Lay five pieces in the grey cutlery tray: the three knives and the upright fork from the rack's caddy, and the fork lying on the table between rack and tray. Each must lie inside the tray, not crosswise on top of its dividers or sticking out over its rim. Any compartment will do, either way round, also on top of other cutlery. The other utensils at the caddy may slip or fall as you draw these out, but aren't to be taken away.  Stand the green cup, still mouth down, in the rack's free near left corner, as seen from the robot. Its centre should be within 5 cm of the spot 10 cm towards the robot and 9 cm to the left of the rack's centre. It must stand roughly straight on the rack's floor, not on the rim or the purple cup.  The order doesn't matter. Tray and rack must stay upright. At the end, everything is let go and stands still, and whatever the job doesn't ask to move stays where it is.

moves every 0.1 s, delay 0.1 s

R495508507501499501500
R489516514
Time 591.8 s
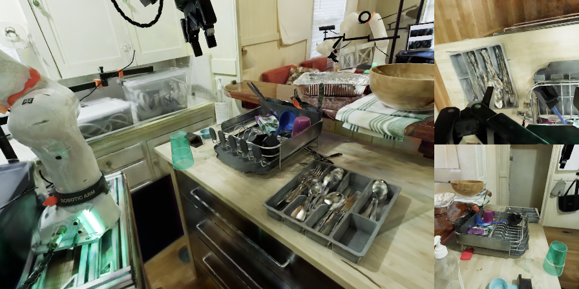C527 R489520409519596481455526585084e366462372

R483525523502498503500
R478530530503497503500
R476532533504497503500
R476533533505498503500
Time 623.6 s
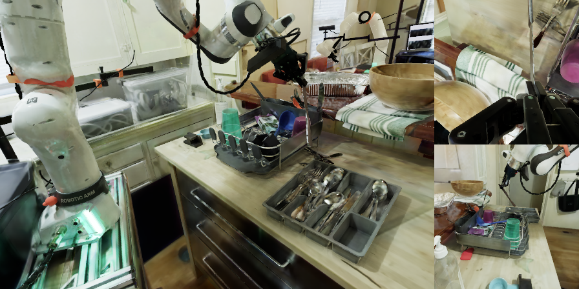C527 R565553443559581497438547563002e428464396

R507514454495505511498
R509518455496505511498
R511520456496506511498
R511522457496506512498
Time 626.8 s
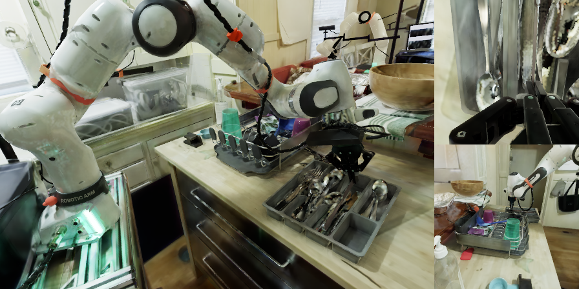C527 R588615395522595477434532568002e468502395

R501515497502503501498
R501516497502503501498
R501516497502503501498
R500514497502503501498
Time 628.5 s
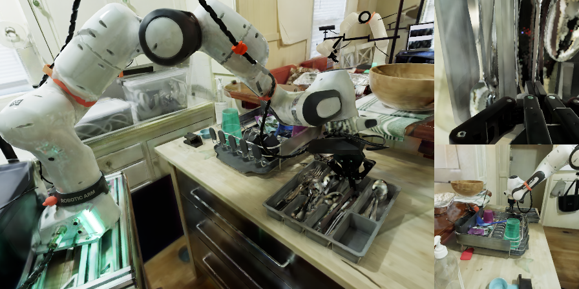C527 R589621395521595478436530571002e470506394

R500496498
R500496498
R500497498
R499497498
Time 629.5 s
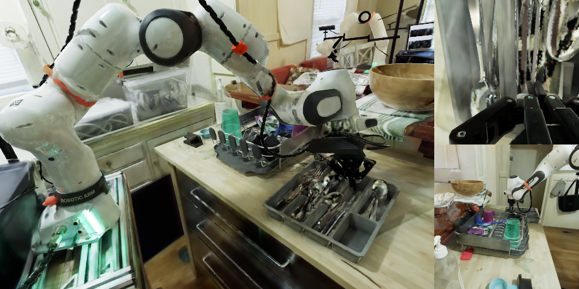C527 R589621394521595477436531571002e470506394

hold
hold
hold
hold
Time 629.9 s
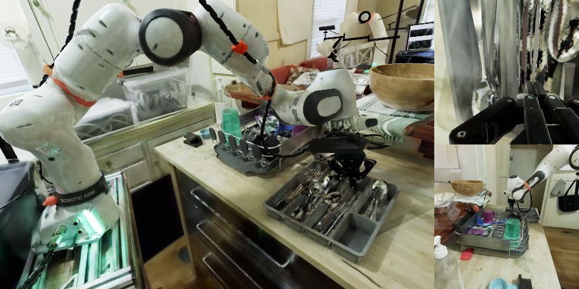C527 R589620394521595477436531570002e470506394

hold
hold
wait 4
R499501500501500500514
R499500500501500500509
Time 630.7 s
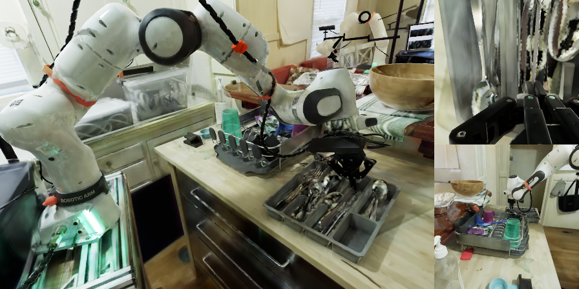C527 R589620394521595477436531570003e470506394

R500500500501500499507
hold
hold
hold
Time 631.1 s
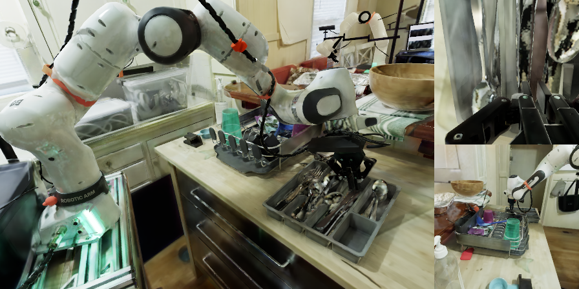C527 R588620394520595477436531570010e470505394

R502502501
R502501501
R502501501
hold
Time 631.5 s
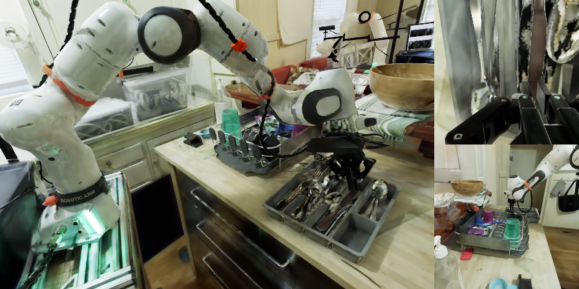C527 R589620394521595477436531570010e469505394

hold
R499481502
R496462505
R491444513500499499500
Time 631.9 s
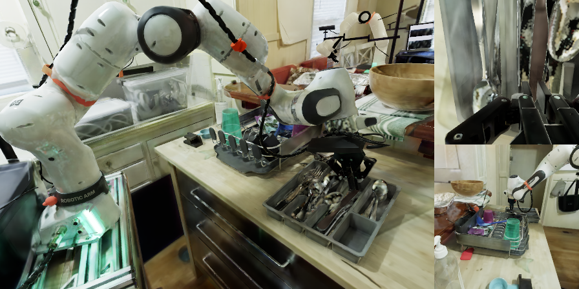C527 R590617394523595478436532570010e468502394

R483434522501498499500
R474436535501496498523
R467442545501495496523
R463450551502494495520
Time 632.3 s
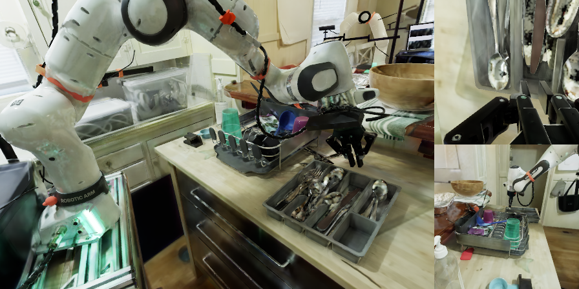C527 R588598402528594481435533569022e462492395

R463455553502494492512
R464458553503494491500
R465458551503494490500
R466458551503494490500
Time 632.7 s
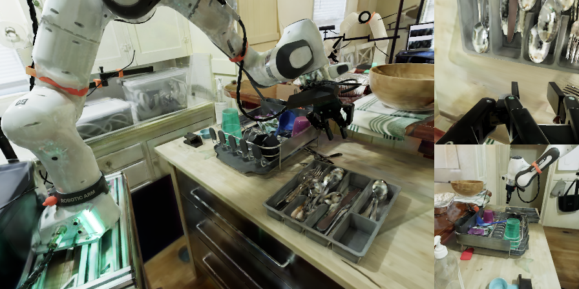C527 R580585419538592486433537564034e451480398

R466458552503494490500
R468463548503495491500
R471469543502496491500
R475474538502497492500
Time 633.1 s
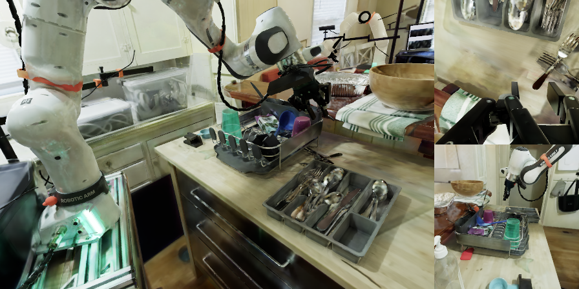C527 R571573435547588493433542561034e441472399

R477479537502497492500
R478481537502497492500
R479482537502496492500
R478483538502496492500
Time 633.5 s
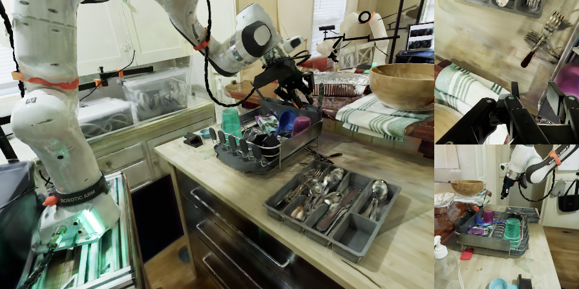C527 R565568447554584497433545559034e435468400

R478484539503496492500
R478485539503497492500
R477488540503497492500
R477490540502497492500
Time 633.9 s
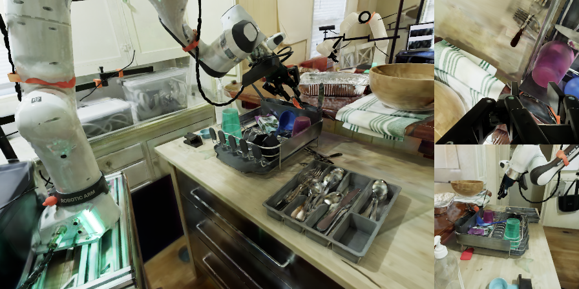C527 R557564459560580503433549556034e430466401

R478491540502497492500
R478493540502497492500
R479493541503497491500
R479494541503497491500
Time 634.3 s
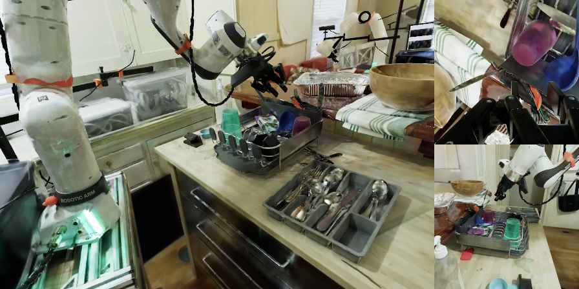C527 R550563470565576507434552554034e427465403

R479494541503497491500
R480494541503497492500
R481494541503497492500
R482494542503497491500
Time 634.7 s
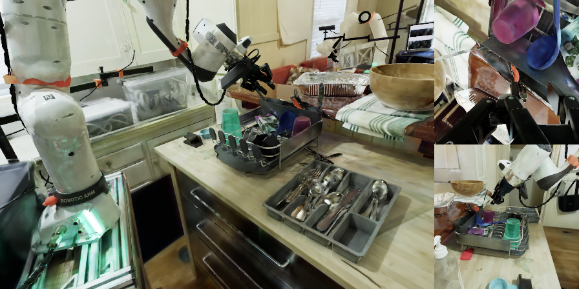C527 R541563484570570513435555552034e425465406

R484495543503497490500
R487495543503497490500
R491496545502498490500
R494498548502498489500
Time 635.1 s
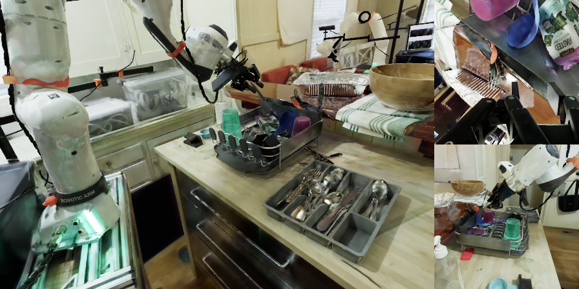C527 R532564495573565520436558550034e423466409

R496500552503498489500
R500504555503497489500
R503507557503497489500
R506509558503497489500
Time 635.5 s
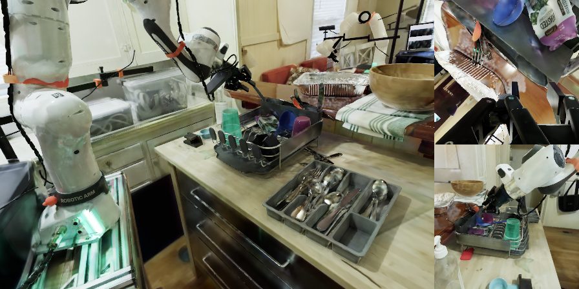C527 R527565508577559524438561548034e423468414

R510512559504497489500
R513515560504497489500
R516516559504497489500
R523518556504497490500
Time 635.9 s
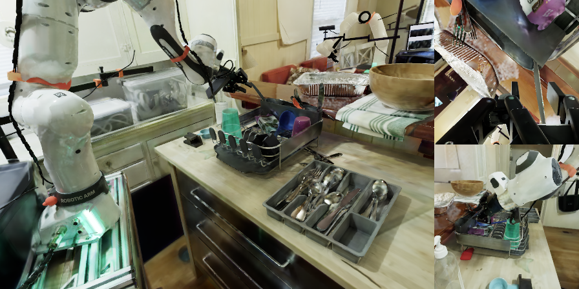C527 R526570520580553529440565547034e426473422

R528518551504498491500
R531516545503498492500
R527511535503499494500
R526508530503500495500
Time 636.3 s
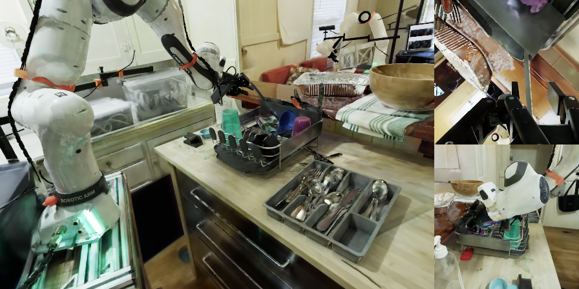C527 R531575530582549532442567546034e429480429

R525505524503500496500
R525504521503500496500
R524504518502500497500
R522505517502500497500
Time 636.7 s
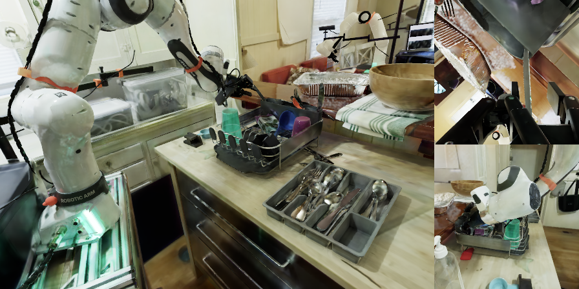C527 R535577533582547532443568547034e432484432

R519505517502500497500
R518505517
R517505517
R516504517
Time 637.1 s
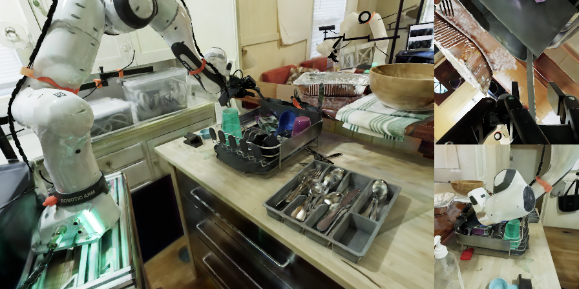C527 R538578534583546531444568547034e434487433

R514503515
R511502514
R509501513
R508501513
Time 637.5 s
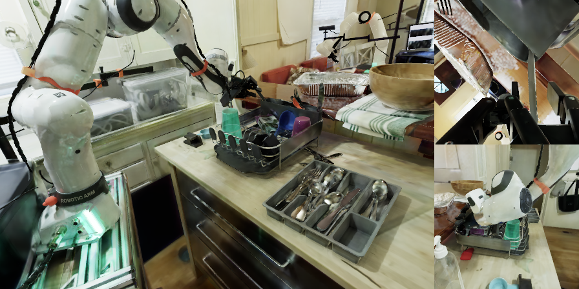C527 R540579535583546531445568548034e435488434

R508501512
R507501511
R506501508
R504500505
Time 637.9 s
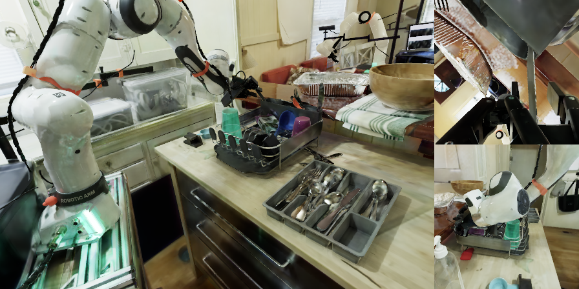C527 R541579537583545532445568548034e436490435

R502498503
R500498501
R498498499
R498499498
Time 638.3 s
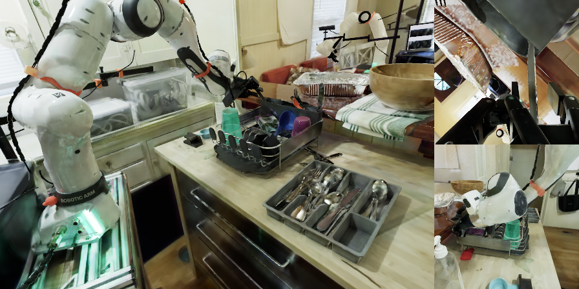C527 R542579538584544533445568548034e437491436

R498499498
R498499498
R498499498
R498499498
R498499497
R498499497
R498499497
R498499497
R498499497
R498499498
R499499498
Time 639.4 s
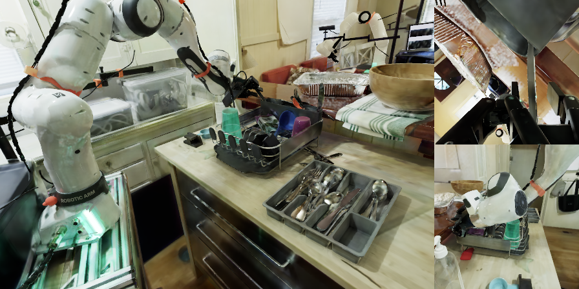C527 R542579538584544532445568548034e436491436

hold
hold
hold
hold
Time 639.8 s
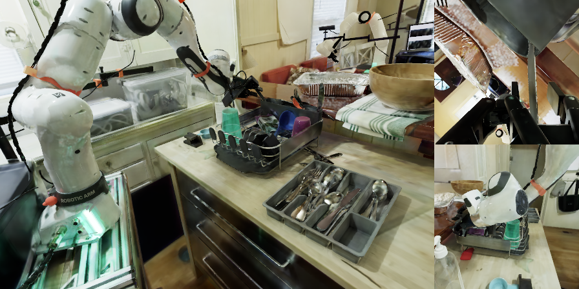C527 R541579538583545532445568548034e436491435

hold
R500500501500500500466
R500500501500500500466
R500500501500500500469
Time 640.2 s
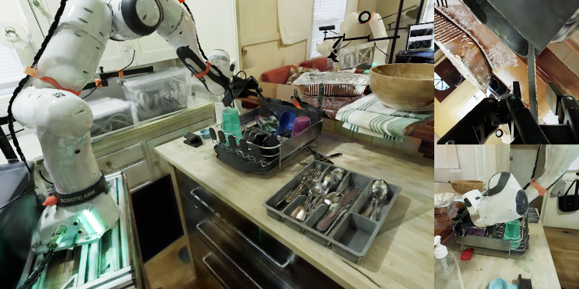C527 R541579538583545532445568548021e436491435

R500500501500500500478
R500500501500500500488
R499501501
R499503502
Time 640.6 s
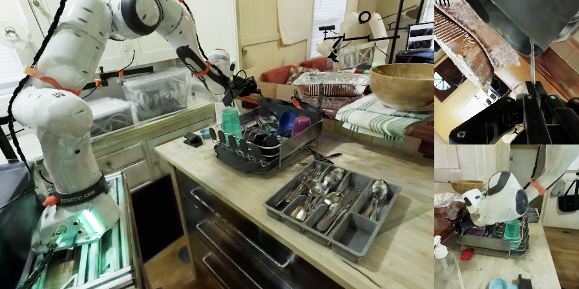C527 R542578537584544532445568548002e436490435

R499502501
R499502501
R499502501
R499502501
R499502501
R499502502
R495490505
R490477509
R483458514
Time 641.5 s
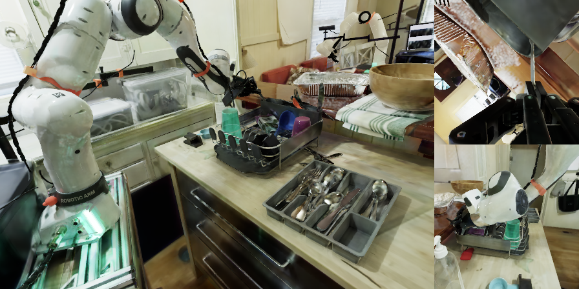C527 R541578538584545532445569547002e435489435

R478440518
R476427518
R476423515
R478423509
